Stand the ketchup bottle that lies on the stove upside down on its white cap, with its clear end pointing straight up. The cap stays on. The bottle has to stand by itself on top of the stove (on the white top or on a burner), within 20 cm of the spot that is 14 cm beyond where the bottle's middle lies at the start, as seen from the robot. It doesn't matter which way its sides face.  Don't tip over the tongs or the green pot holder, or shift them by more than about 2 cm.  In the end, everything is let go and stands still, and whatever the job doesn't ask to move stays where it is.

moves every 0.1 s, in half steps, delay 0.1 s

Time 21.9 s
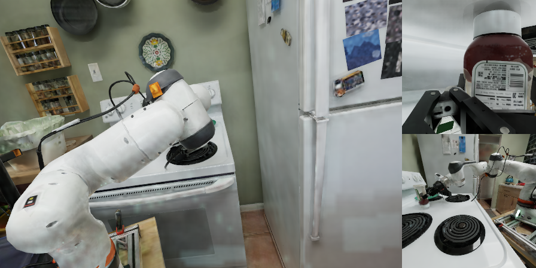C522 R420593534437541567427498432072e481536384

R504490497
R504498497
R501502496
R497504496
R495502497
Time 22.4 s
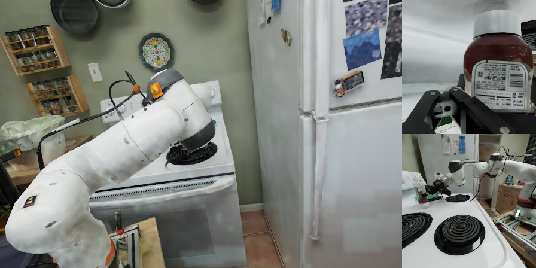C522 R421591535438540567427500432072e481536384

R495502497
R497500496
hold
hold
hold
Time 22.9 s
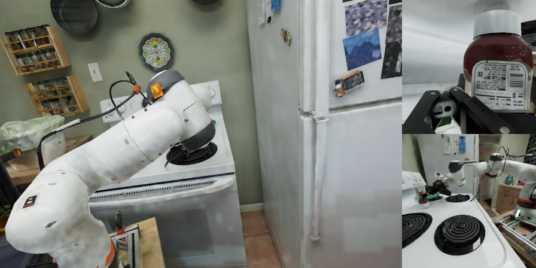C522 R420591534437539567427500432072e482537384

hold
R500506500
R500512500
R500512500
R500518500
R502524500
R502522500
R502526502
R502526502
R502522502
